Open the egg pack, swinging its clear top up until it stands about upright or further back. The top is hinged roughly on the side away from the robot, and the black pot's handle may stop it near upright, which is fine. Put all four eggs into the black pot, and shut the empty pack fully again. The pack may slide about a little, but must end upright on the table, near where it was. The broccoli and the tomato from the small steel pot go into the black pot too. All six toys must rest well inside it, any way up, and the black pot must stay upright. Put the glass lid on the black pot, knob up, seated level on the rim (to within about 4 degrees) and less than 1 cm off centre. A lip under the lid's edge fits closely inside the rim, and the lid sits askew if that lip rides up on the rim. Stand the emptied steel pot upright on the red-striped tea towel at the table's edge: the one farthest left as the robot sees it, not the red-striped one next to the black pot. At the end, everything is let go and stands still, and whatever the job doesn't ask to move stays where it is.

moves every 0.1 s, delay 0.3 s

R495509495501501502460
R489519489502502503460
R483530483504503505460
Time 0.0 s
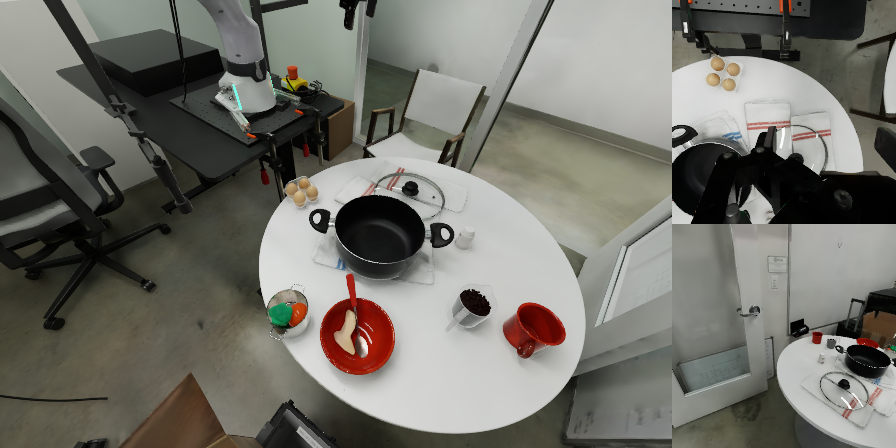C548 R519539444491597522560488579084e427436489

R479537477505504506464
R478539474505503506473
R478540473504503507483
R478540473504502507493
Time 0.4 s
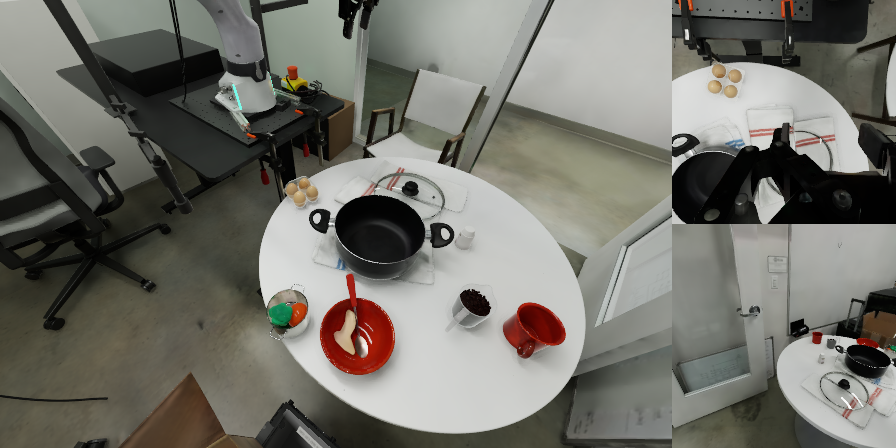C548 R516543443488596525563488577056e429436487

R480539475504502506500
R480539475504502506500
R479539474505502506500
R480537474504502506500
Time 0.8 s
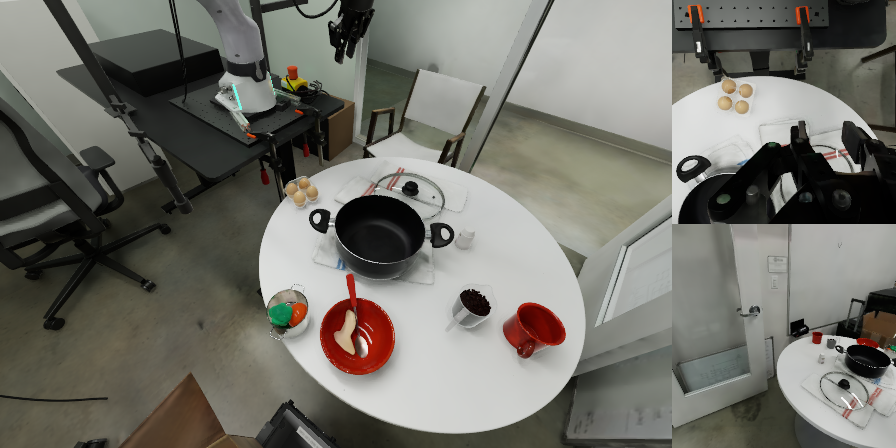C548 R510554436482593531568489573034e437435480

R480537473505502506500
R481537471505502506500
R482536471505502506500
R482538471505502507500
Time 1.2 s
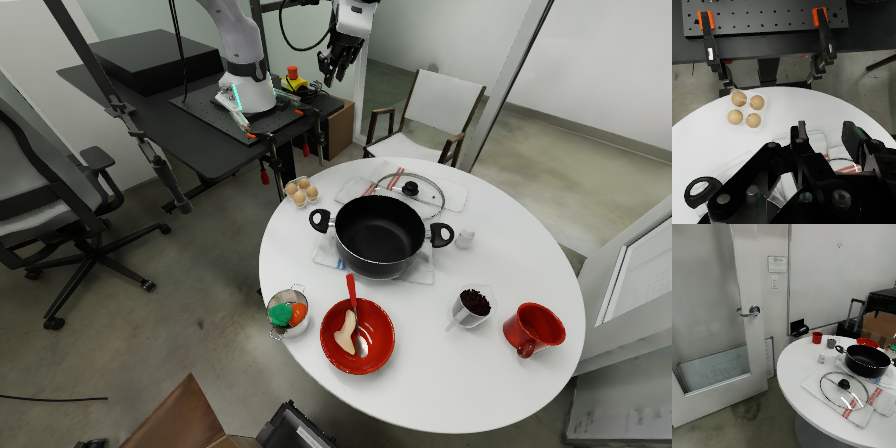C548 R503566431478590536571489569034e445436473

R482539472505502507500
R483539473505502507500
R483541475505502507500
R484543477505502507500
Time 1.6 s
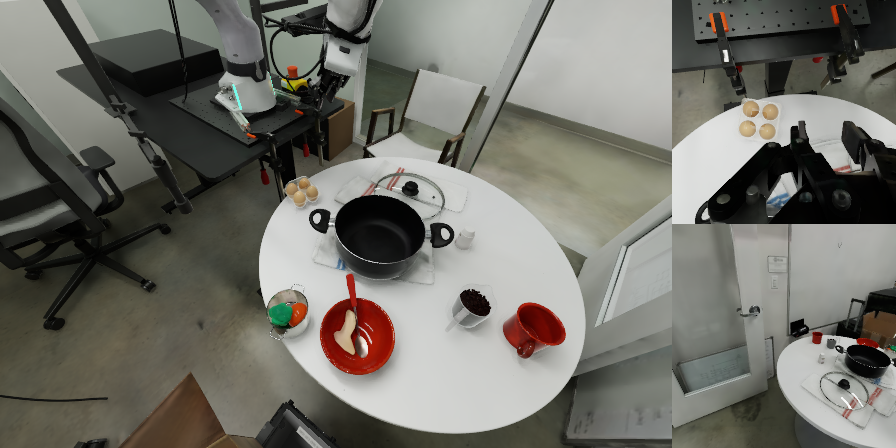C548 R497576425474587542575491566034e454439463

R484543479505502507500
R486545483505502507500
R487546487504502507500
R489547492504501507500
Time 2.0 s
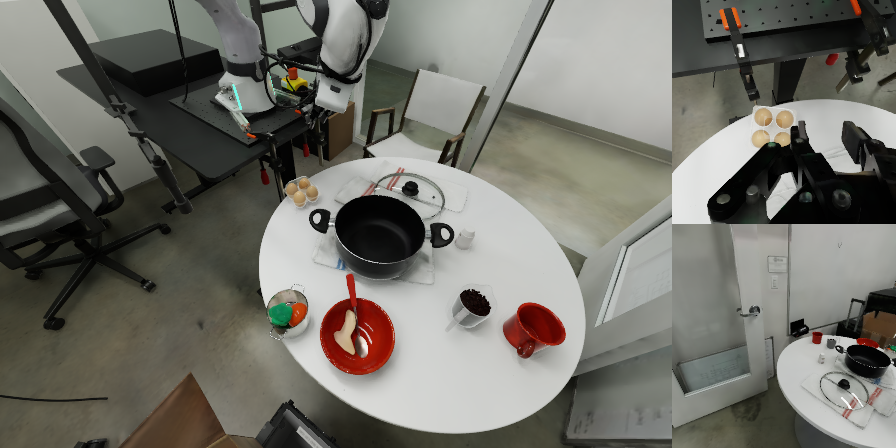C548 R491588420469582548578493562034e463445453

R491545497504502507500
R494540499504502506500
R497534499503502505500
R501523497501503503500
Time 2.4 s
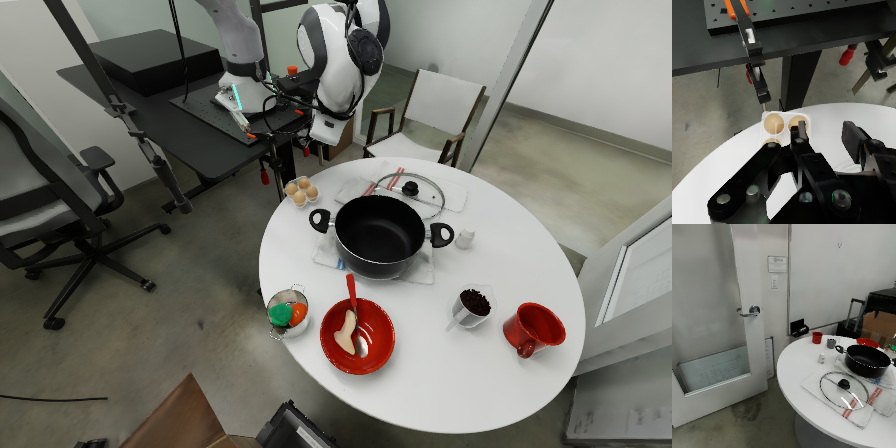C548 R487601418464577553580496560034e471453444

R502518498501503502500
R503515499500503502500
R503513499500503502500
R503513500500503502500
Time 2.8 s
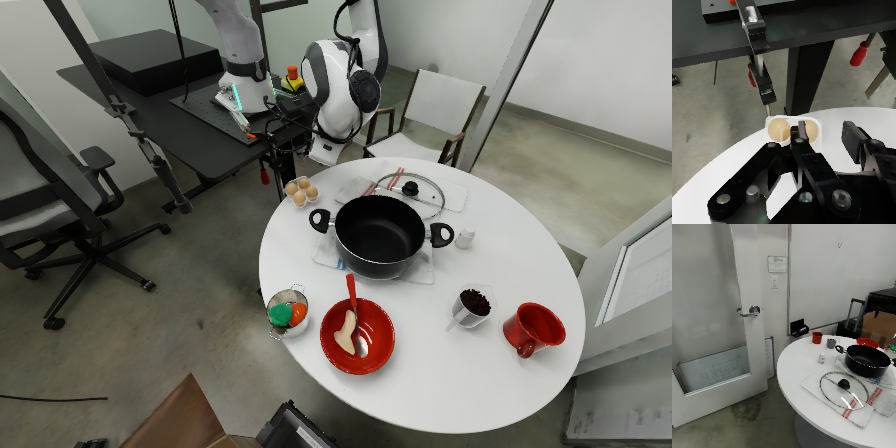C548 R484611419460573555580498560034e477460438

R504512500500503502500
R504511500500503502500
R504511500500503502500
R504511501500503502500
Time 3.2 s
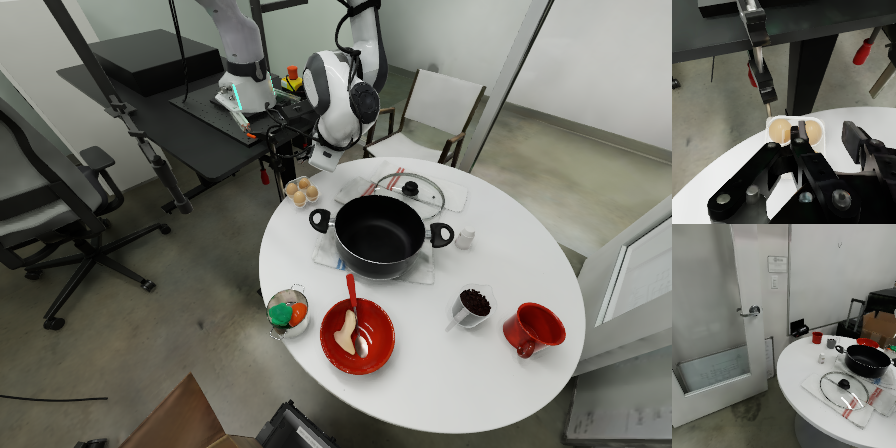C548 R483614419459572556580499560034e479463436

R505509501500503501500
R505507500500503501500
R505504499499503500500
R505503499499503500500
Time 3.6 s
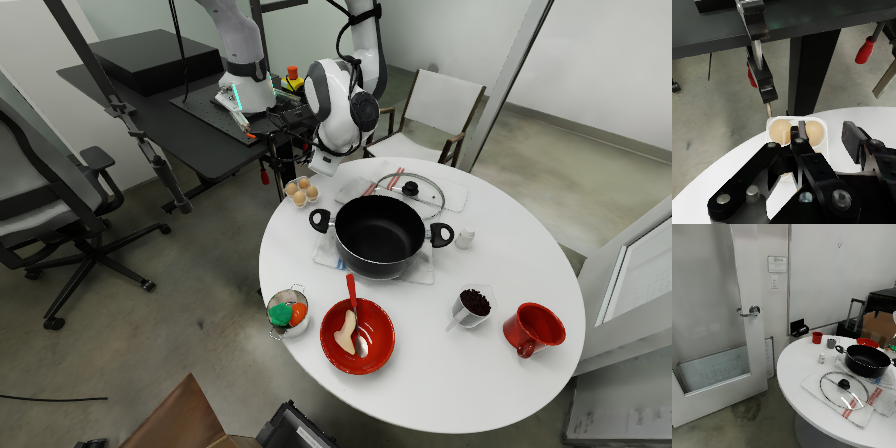C548 R483617420458571557581500559034e481466435

R505502499499503500500
R505501499499503500500
R504501499
R503501500
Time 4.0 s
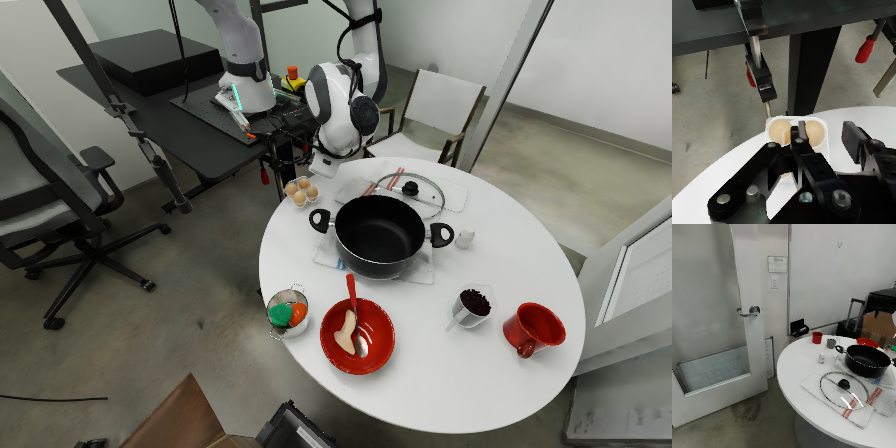C548 R483618420458570558581500559034e481467434

hold
hold
hold
hold
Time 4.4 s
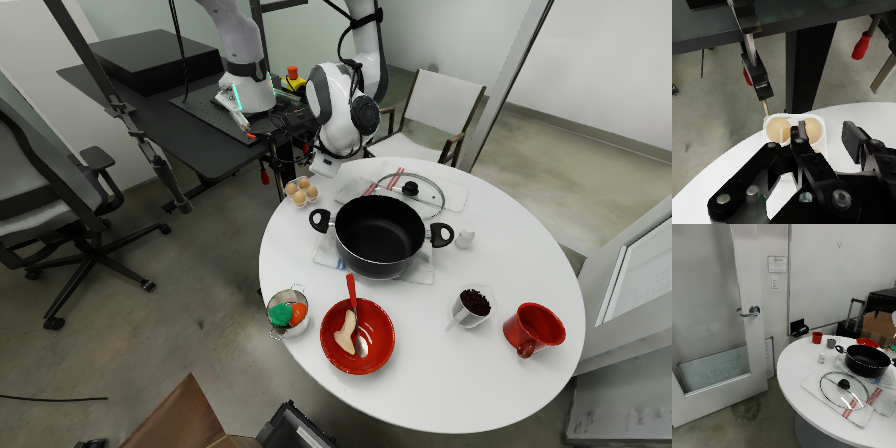C548 R484618420459571558582500557034e481467434

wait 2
R495508506504500503500
R490516513508500506500
R484526521514500509500
R480532525517500512500
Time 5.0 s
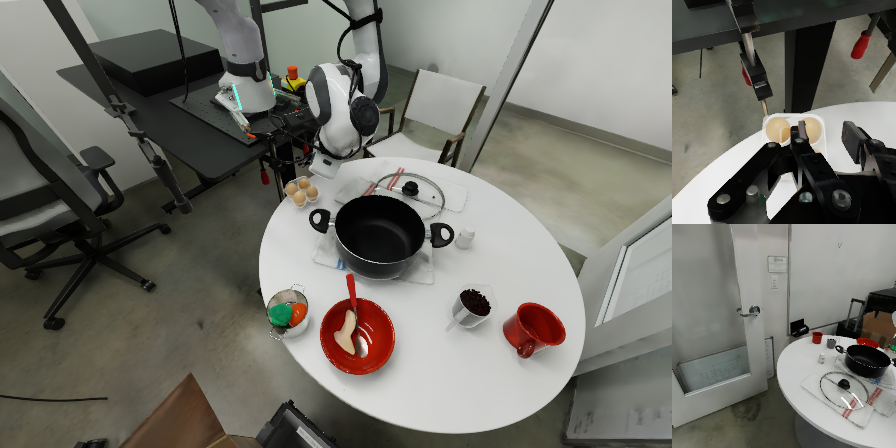C548 R484618420460571558582500557034e481468433

R482531522516500511500
R485527518513499509500
R488520515510499507500
R489514513507500504500
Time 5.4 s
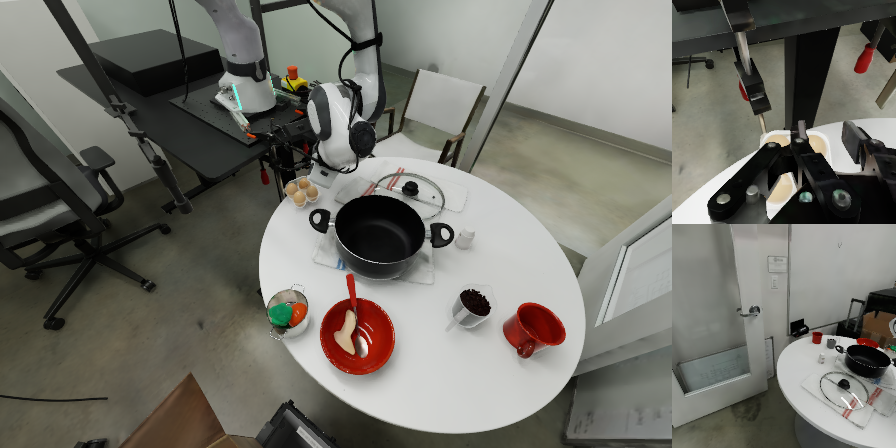C548 R480625426455561565582500557034e484475429

R490510513505500502500
R489508514504500501500
R489508514
R489509514
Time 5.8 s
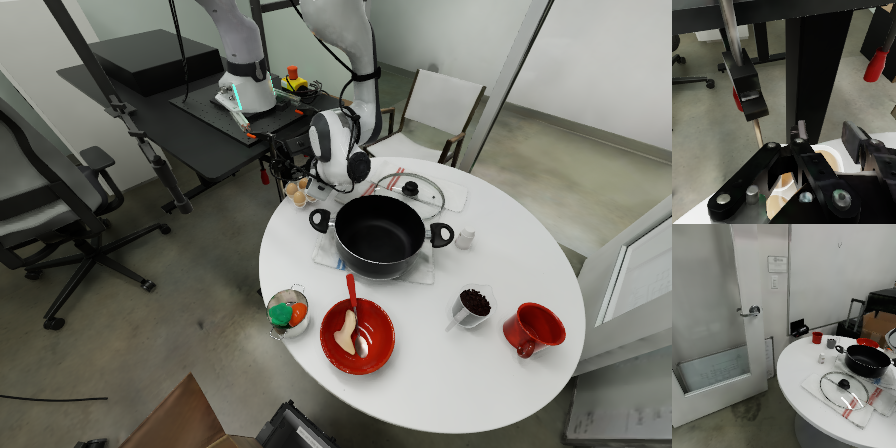C548 R476633431451552570582501557034e488486425

R488510514
R490507511
R491503509
R496501502495499496500
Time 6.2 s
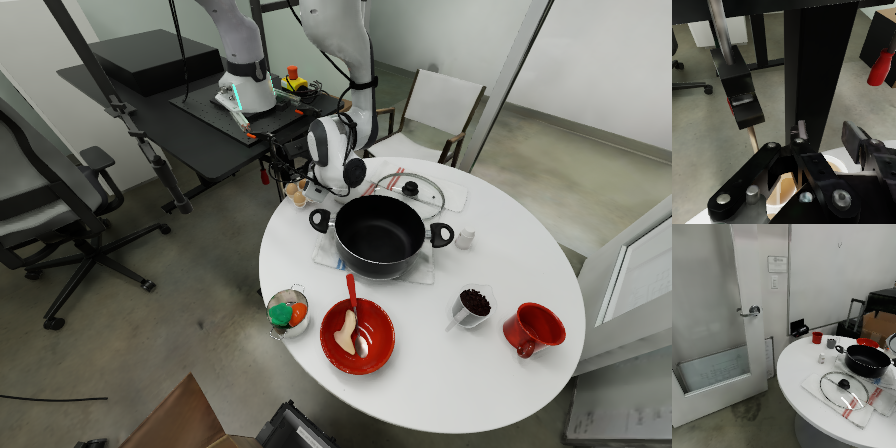C548 R473637435450550571582501557034e489489424

R500500497491499493500
R502498493489499491500
R502497493490499492500
R503498491490499491500
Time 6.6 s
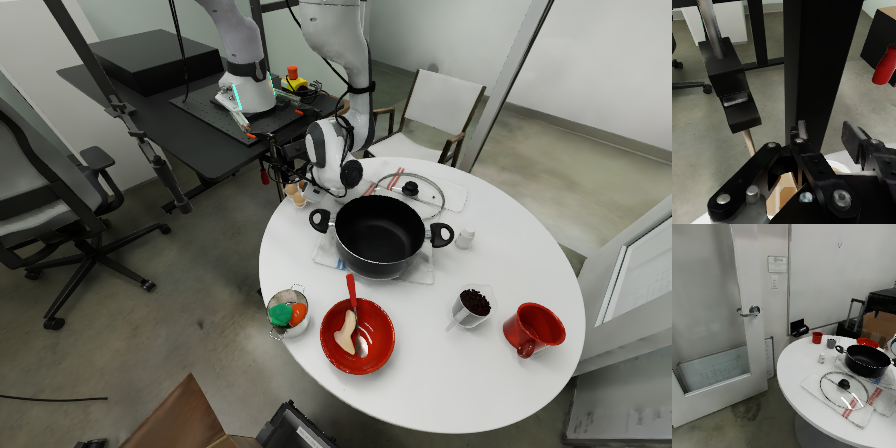C548 R472639437451551571582501557034e489490424

R503497492489499491500
R503497492489499491500
R502494494490498491500
R500491498493498494500
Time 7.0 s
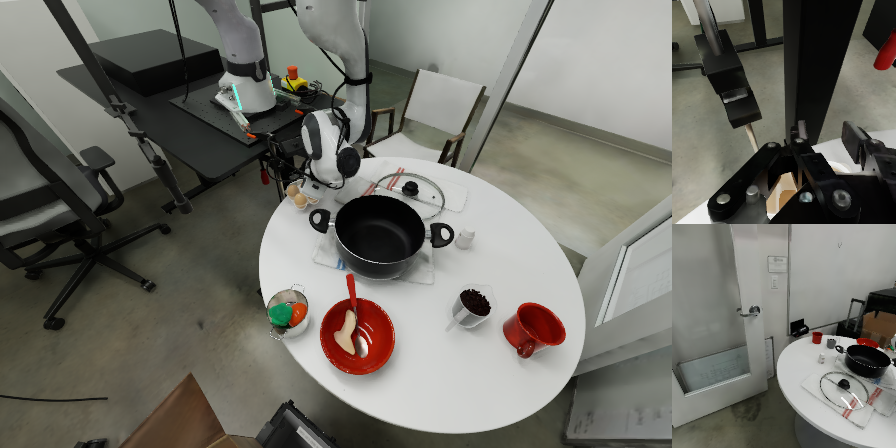C548 R474640435455561565583501556034e488486425

R498489501496498495500
R497489503499498497500
R496489503500498498500
R496490503500498498500
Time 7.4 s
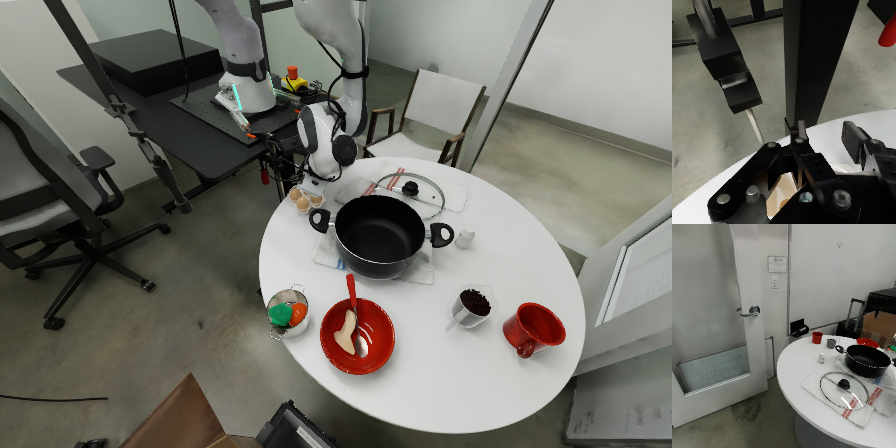C548 R475642432459569559583502555034e487483426

R496490503500498498500
R497490503500498498500
R497492502
R498495500
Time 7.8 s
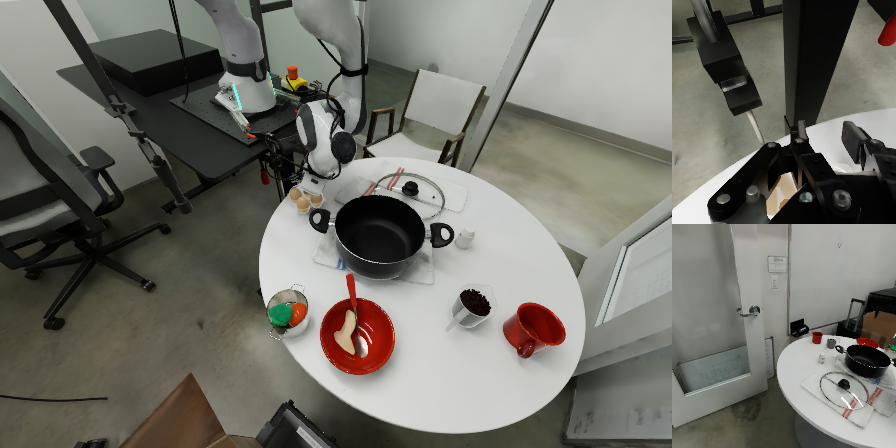C548 R475642432460570559583501555034e487482426

R498498499
R499501499
R499502499
R499503499
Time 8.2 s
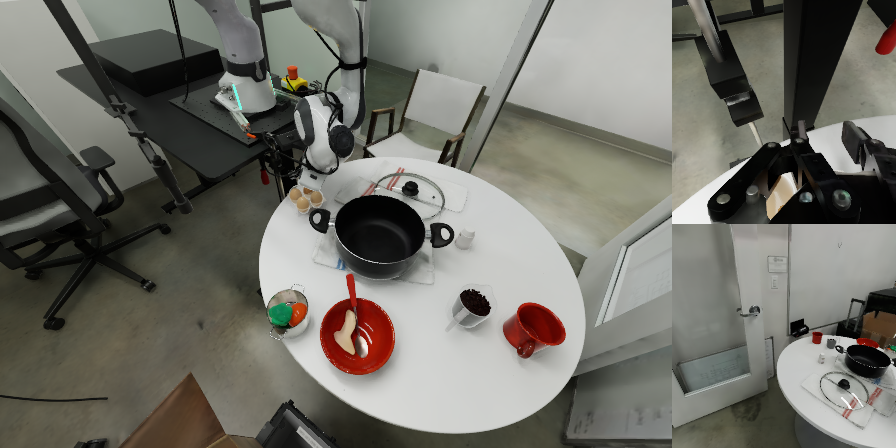C548 R475639433460571558583500556034e486479427

R499503499
R500503499
R500503499
R500503499
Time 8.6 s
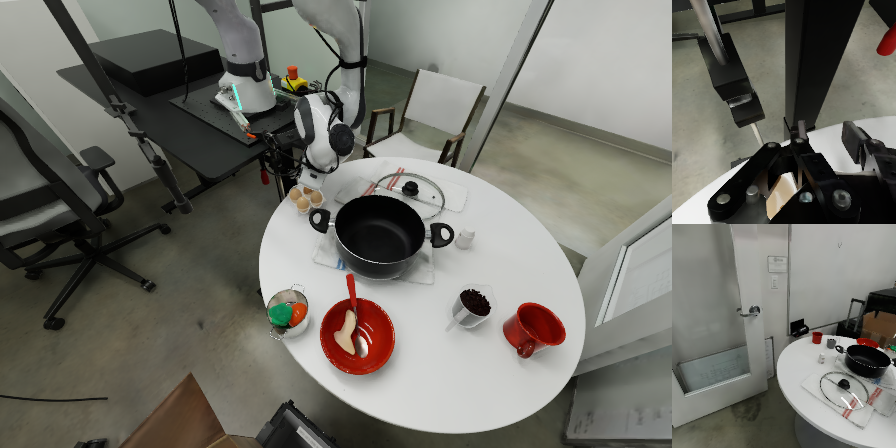C548 R474639433460571558582500557034e486479428

R500503500
R500503500
R500503500
R501502499
R501502499
R502501499
R502501499
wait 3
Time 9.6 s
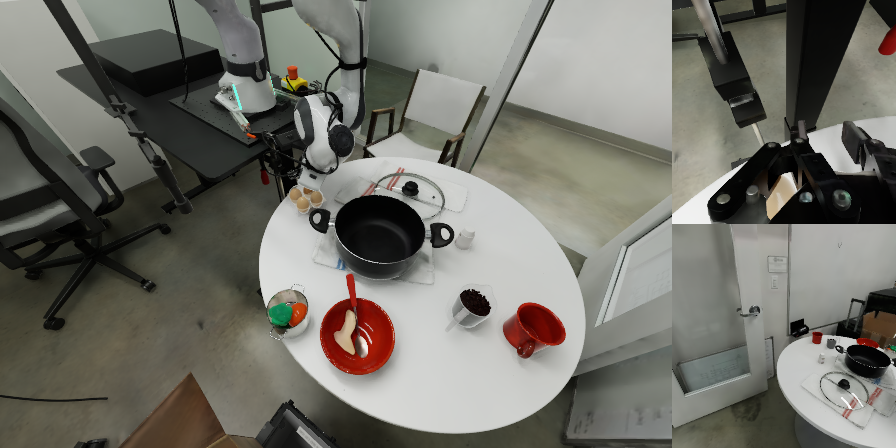C548 R474639433460571558582500557034e486479428

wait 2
R501491500504500505500
R501483500508500509500
R508478495511494507540
R513477488513489502540
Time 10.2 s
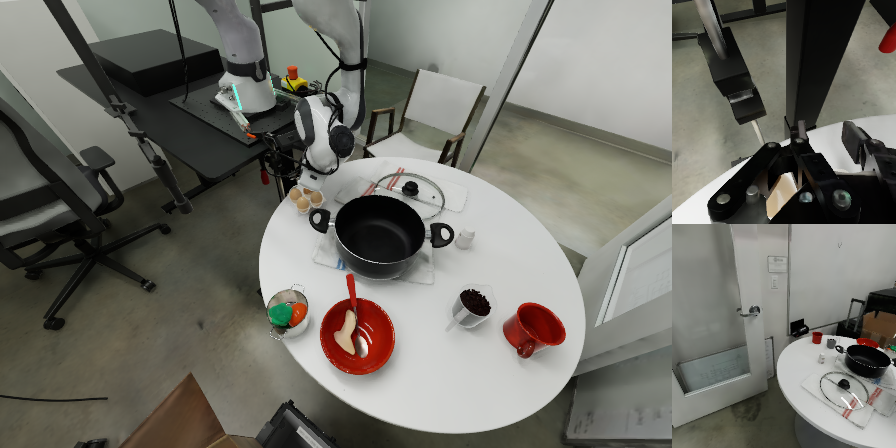C548 R474639433460571558582500557034e487479428

R516479484514484498538
R517480484514482495529
R512486487511481491519
R507491491509479487510
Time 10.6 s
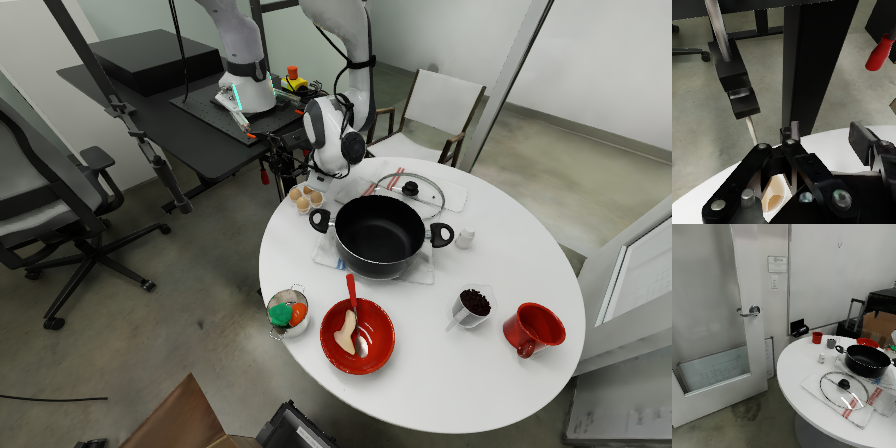C548 R478634432455563563579496561051e487480428

R502493494507478485500
R500492495506478484500
R501490494504479482500
R500488495504479481500
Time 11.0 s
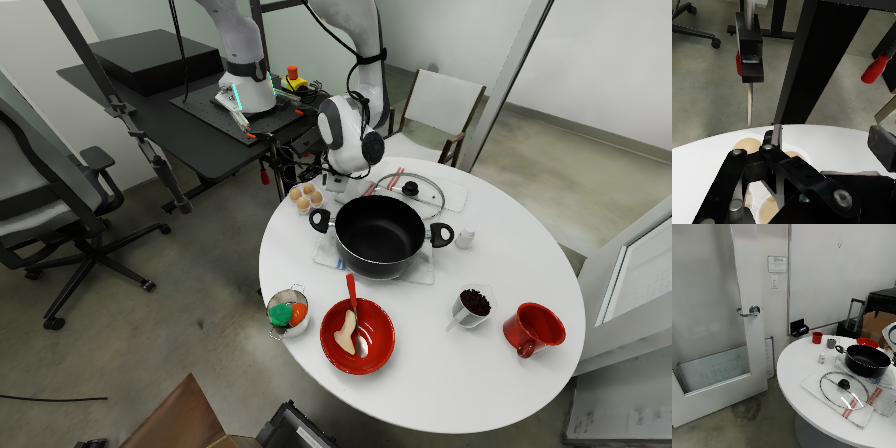C548 R483631429449561561565481574075e488480429

R499486496504479481500
R498485496503479480500
R499485497503479480500
R498485498503479480500
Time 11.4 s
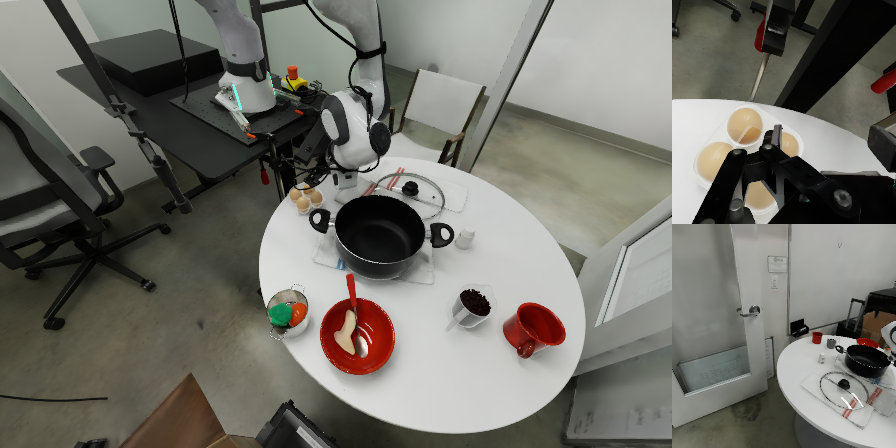C548 R485631427448567553543467584075e487478429

R498485498504479480500
R498486499504479480500
R498487499503478480500
R498488499503478480500
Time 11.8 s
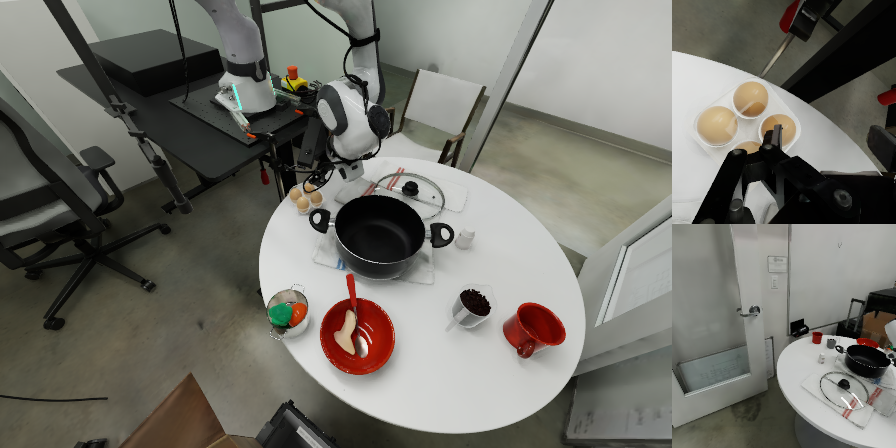C548 R487631425451574546518457588075e483473430

R498488500503478480500
R498488500503478480500
R497489500502478480500
R497490500501478481500
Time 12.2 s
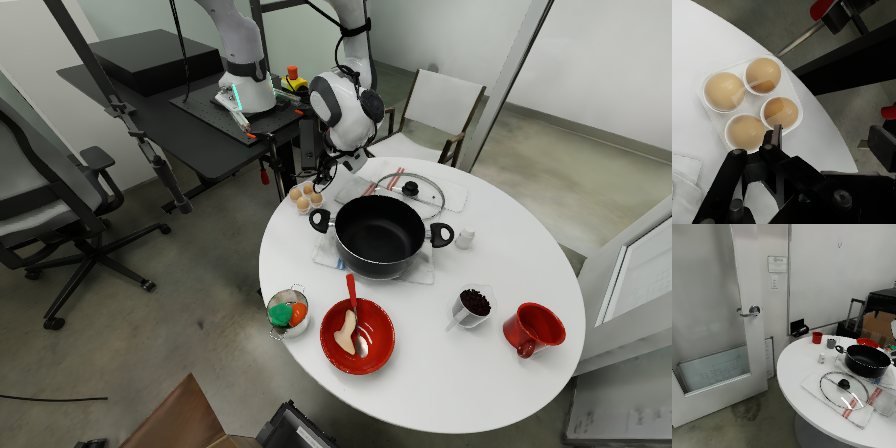C548 R488630425457581540490452587075e479469430

R497492501497478482500
R497493502494478482500
R497495504492477482500
R496496506491477483500
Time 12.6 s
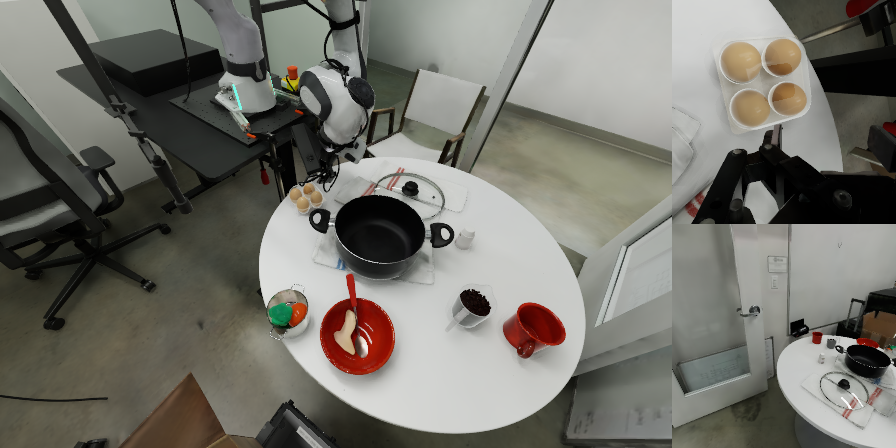C548 R489630424466587534463454581075e475466429

R494497505491477483500
R493499505491477483500
R495496505493484488500
R496497507494485489500
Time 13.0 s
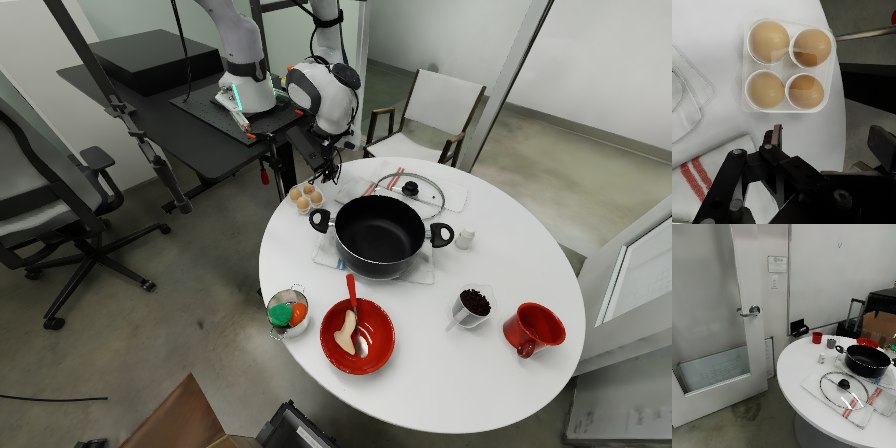C548 R489633424476595521439468573075e474464430

R499499506494485489500
R499501506494485490500
R498504508494485489500
R498506509494484489500
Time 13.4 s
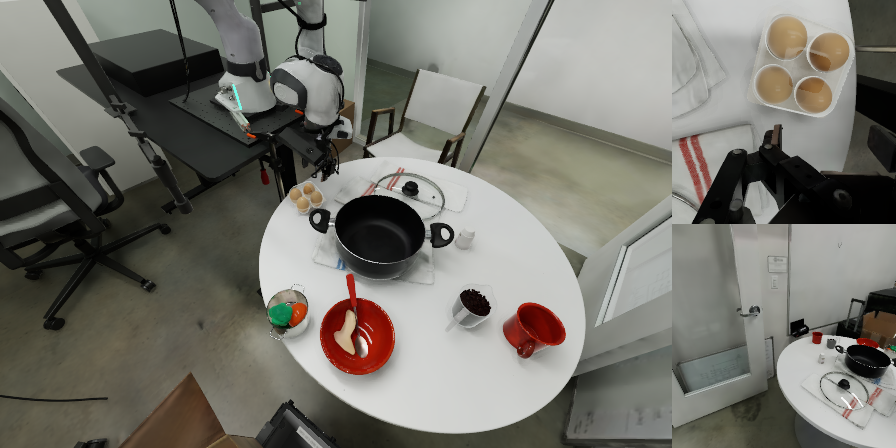C548 R488634424486598510425482563075e477465432

R498506509495485490500
R497504508497489493500
R498501507499493496500
R499498505500496497500
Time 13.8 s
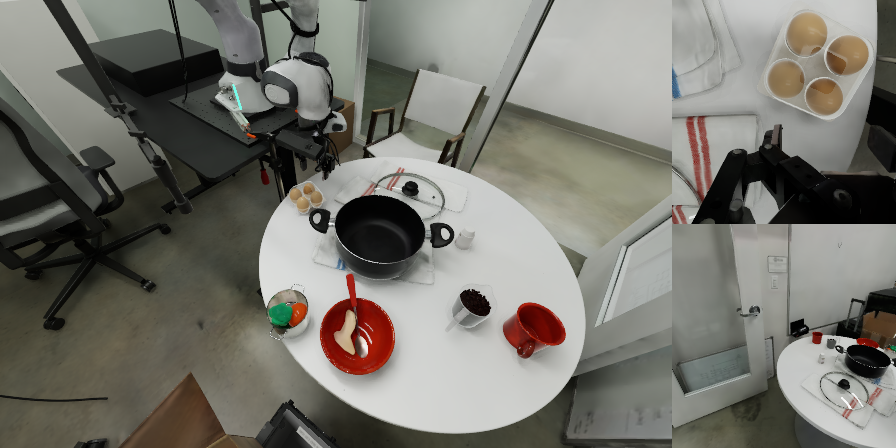C548 R488635424495600502415495553075e484468435

R500495503500497498500
R501495503
R501495504
R500495505
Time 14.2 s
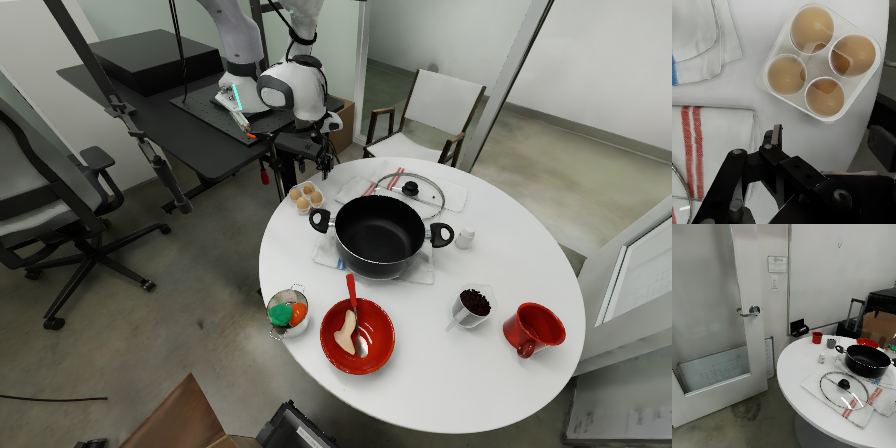C548 R487637425498600500412499547075e489473436

R499496504
R499496503
R500497501
R501497500
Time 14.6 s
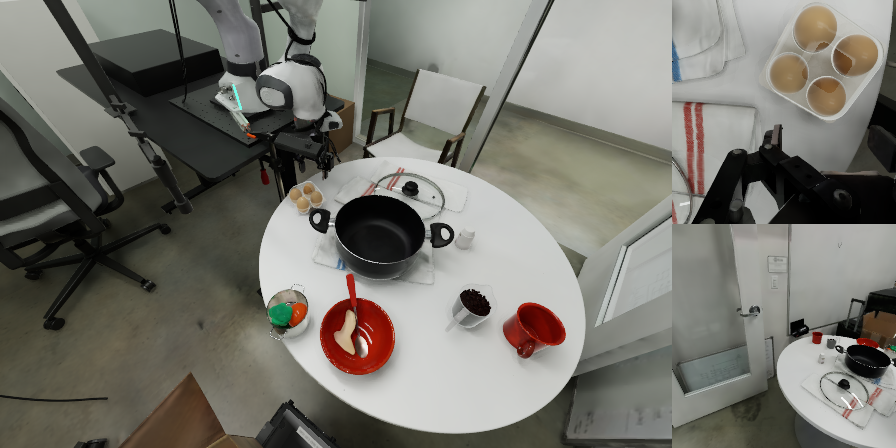C548 R488637426500600500411500546075e489473436

R501497500
R501497500
R500498500
hold
hold
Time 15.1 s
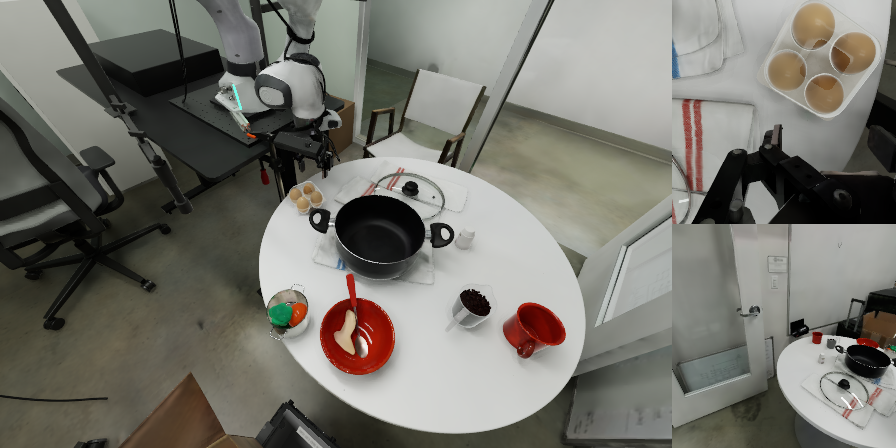C548 R487636426500600500411500545075e489472436

hold
hold
hold
R499513501501499500500
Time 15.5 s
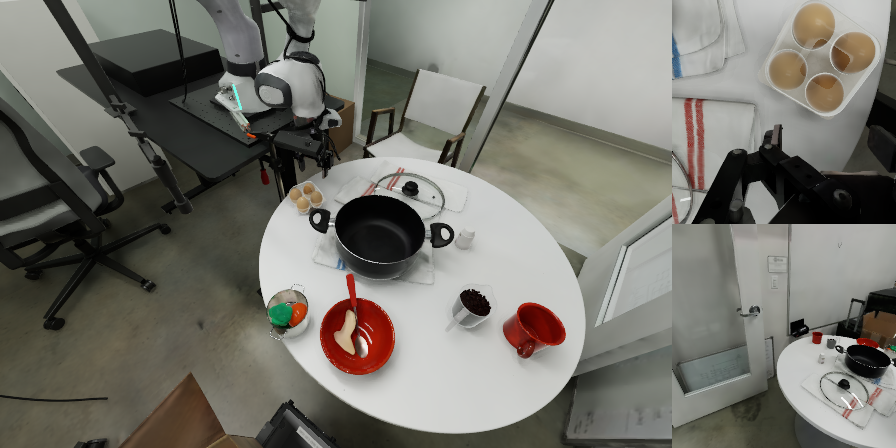C548 R488636426500600500411500545075e489472436

R498525501501497500500
R498535501501497500500
R500542500
R503541499
R504537499
R508526495
R511517490
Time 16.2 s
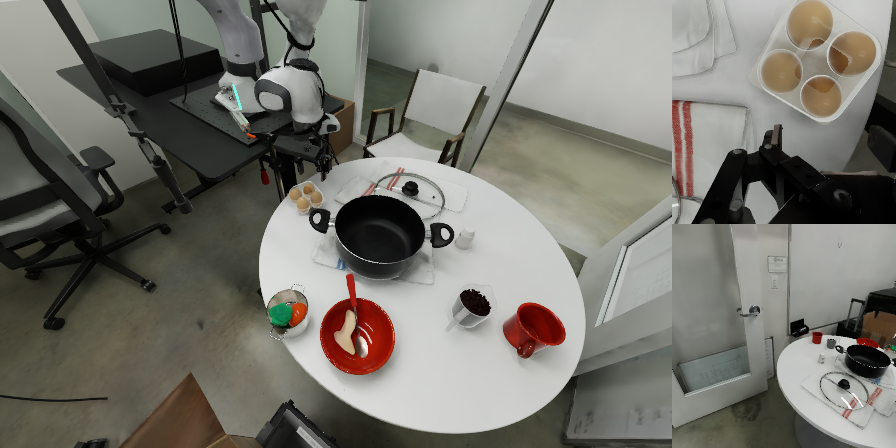C548 R486640427499600501410499544075e491477435

R513503489
R512492490
R511481490
R511472488
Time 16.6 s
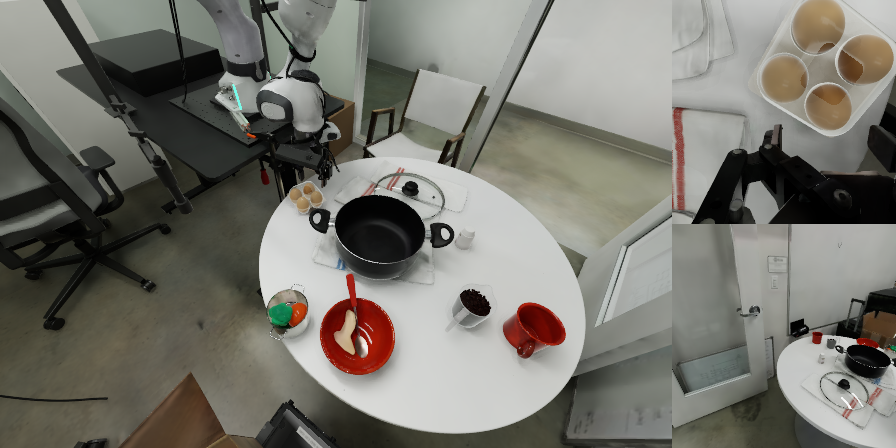C548 R487645425499600500409499542075e494482433

R510469487
R509469488
R506478494
R503487499
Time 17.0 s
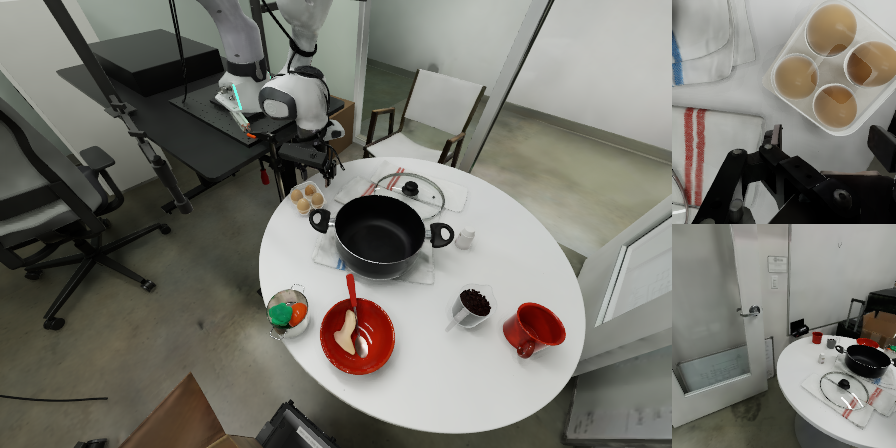C548 R490641422500600499409500541075e491477434

R501495503
R501500505
R501502505
R501501503
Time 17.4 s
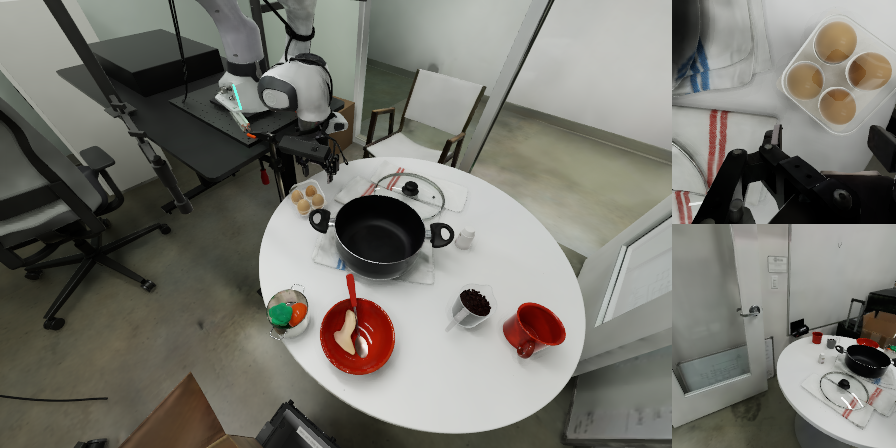C548 R492634418500600499409501542075e484469434

hold
hold
hold
R502500499
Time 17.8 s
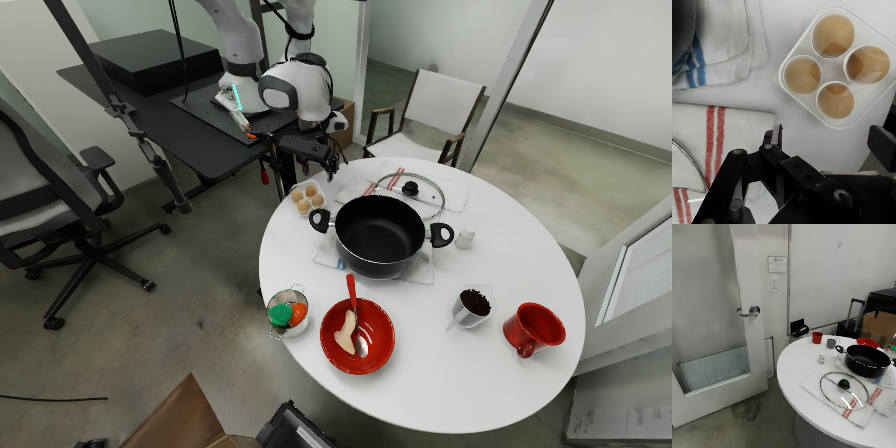C548 R492634420500600500409500542075e483469433

R502500499
hold
hold
hold
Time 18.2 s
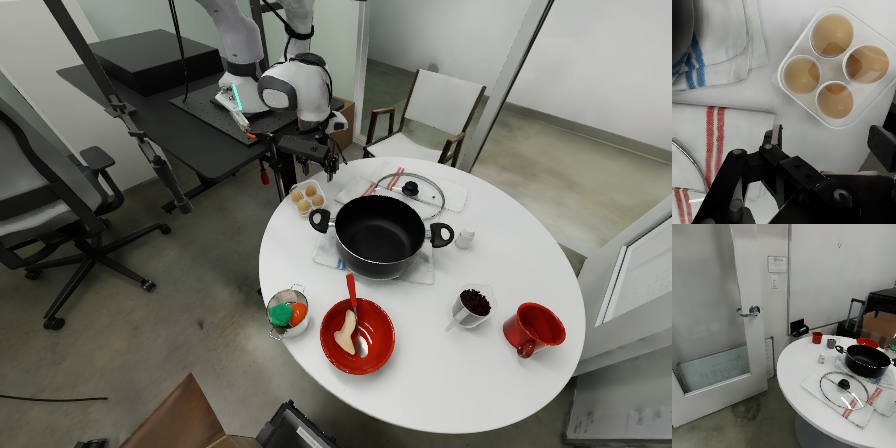C548 R492634420500600501410500543075e482469433

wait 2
R497502504497503499500
R494504510495506498500
R493510512495506497500
R492518513496505498500
R492529508497503499500
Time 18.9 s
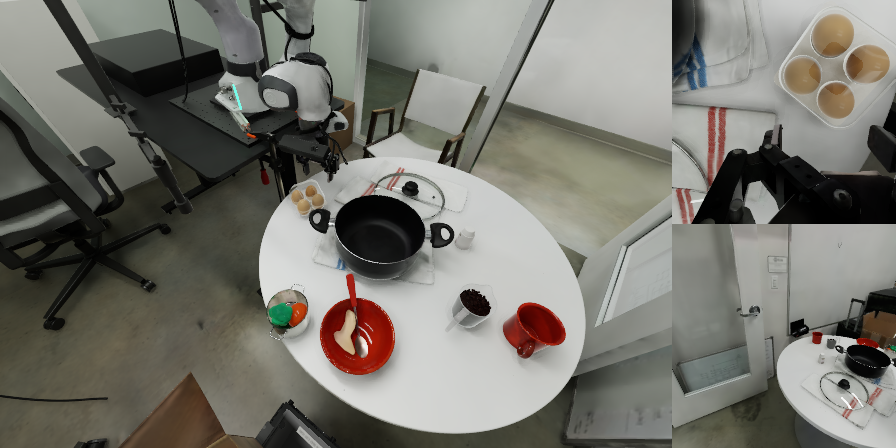C548 R492634419501600500410501544075e483469433

R493536501497502499500
R494538496497501499500
R496538493497501499500
R499532492
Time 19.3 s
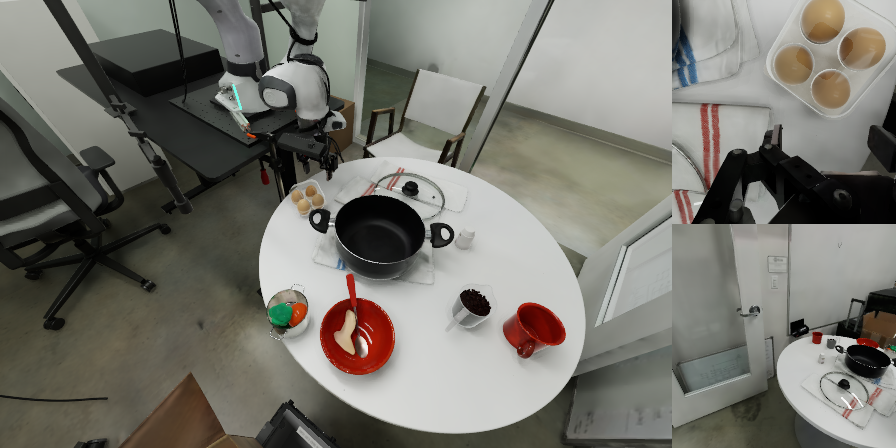C548 R491637424502600498413503548075e490474436

R501526491e510530491
R504518490e505520492
R505512489
R504496485497498498500
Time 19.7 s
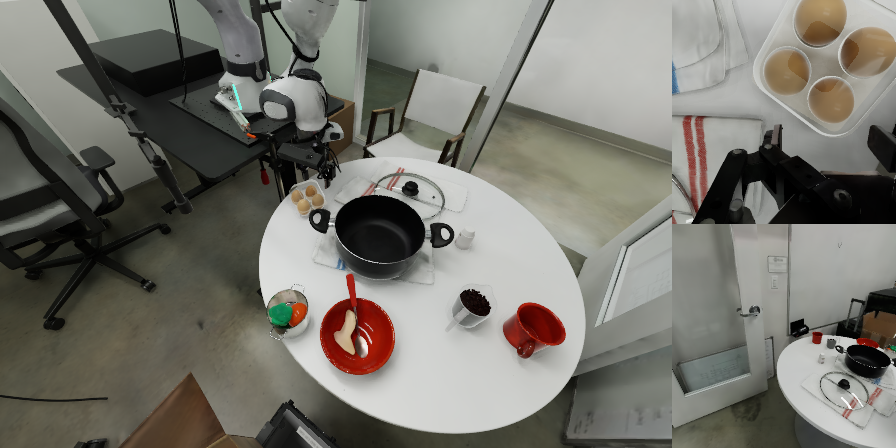C548 R490645424501600498413502550075e495482434

R502482482497498498500
R503469479496498498500
R504460477495498498500
R504456476495497498500
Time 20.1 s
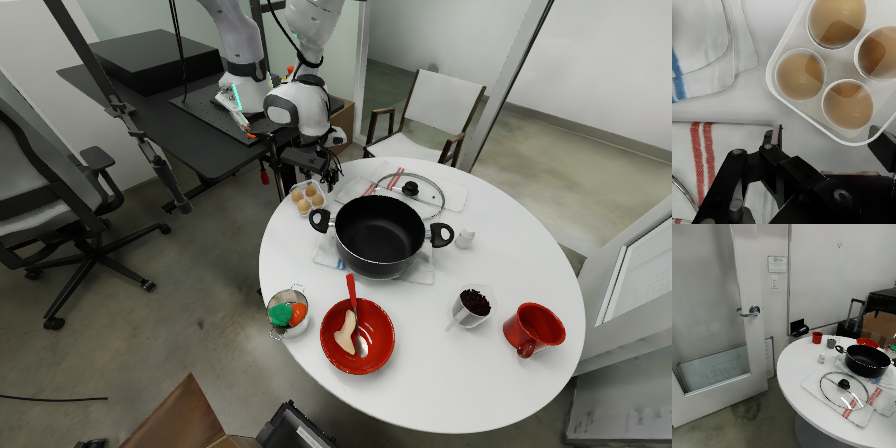C548 R493647421503600496414504551075e495484434

R503457476495497499500
R503463476495497499500
R503469475495497499500
R504478474496497499500
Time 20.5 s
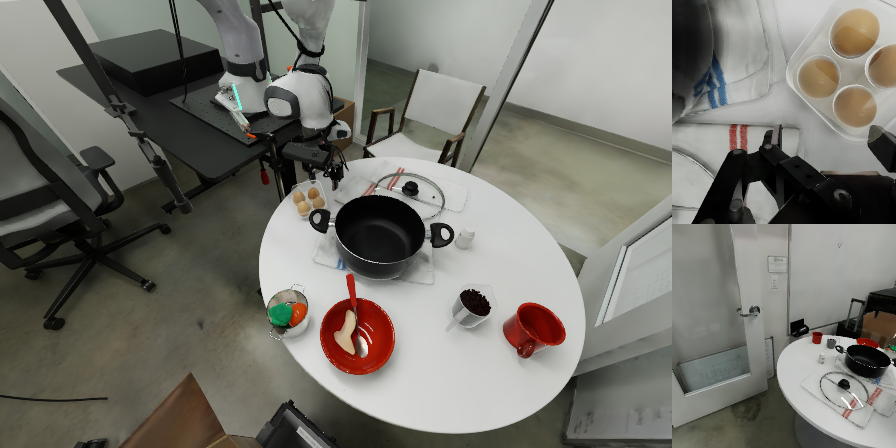C548 R497638414506599492414509551075e491476435

R505486473497497500500
R502492479498497500500
R504496478
R506499480
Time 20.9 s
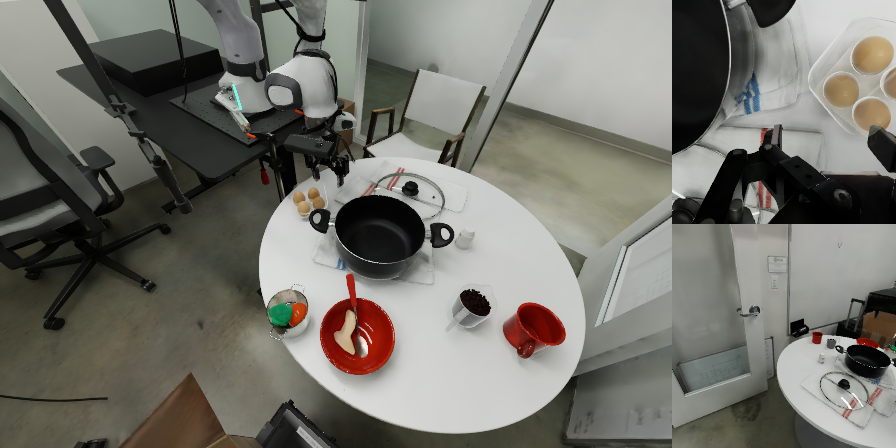C548 R501630407508599487415513550075e486469437

R507500480
R507500481
R504500487
R503501489
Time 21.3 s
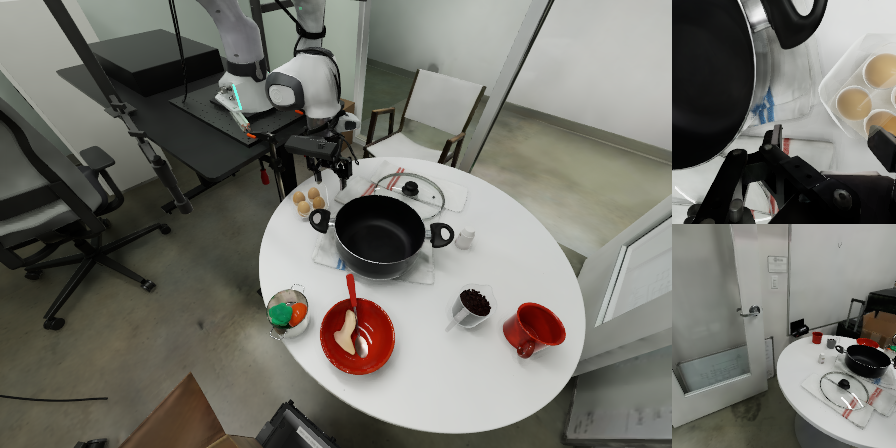C548 R502628401508599486415514550075e483467436

R502501492
R503501491
R503501491
R503501490
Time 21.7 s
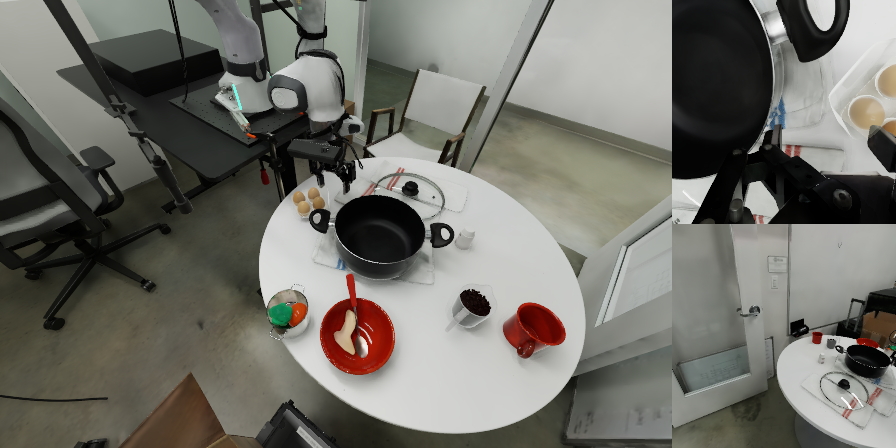C548 R504628397508599486415514550075e482467434

R502501491
R501501494
R499502497
R498502499
